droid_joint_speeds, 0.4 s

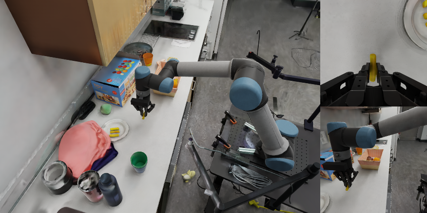R joints -169 -53 70 -107 -86 -103, 683 291 262, -2 7 -100, 91 41 1, 12. Camera 141 890 1188, 39 -55 -73, -81 -58 0

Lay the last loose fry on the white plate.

[0.08, 0.24, -0.40, 0.03, 0.00, 0.97, 1.00]
